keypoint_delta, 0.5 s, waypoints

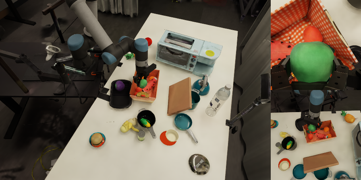R 42 903 729, 4 99 -16, -68 -9 -73, 54. Camera 1056, 0 80 59, 100 0 0

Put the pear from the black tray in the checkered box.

R548513511478496472535504528
